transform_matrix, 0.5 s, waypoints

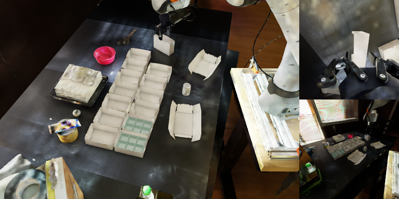R 481 -460 93, 2 -1 -100, 70 72 1, 63. Camera 580 717 916, -1 -65 -76, -100 1 0
matrix: -0.716 0.698 0.019 0.481 0.697 0.717 -0.010 -0.460 -0.021 0.006 -1.000 0.093; gripper: 0.063

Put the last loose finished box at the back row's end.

matrix: -0.169 0.962 0.217 0.437 0.964 0.115 0.241 -0.459 0.207 0.249 -0.946 0.112; gripper: 0.050
